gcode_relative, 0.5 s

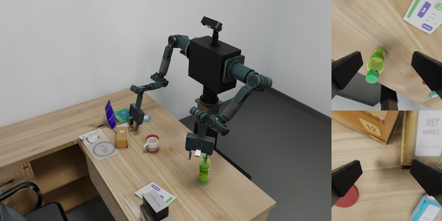R 488 -261 61, 26 -2 -97, -7 -100 0, 80. L 437 407 236, 4 -2 -100, 64 -77 4, 80. Camera 1261 1296 1383, -46 -68 -56, -83 56 0

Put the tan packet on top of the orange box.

T1 G91 G1 X33.1 Y-60.1 Z11.3 A0.7 B-0.1 C2.8 S80.0
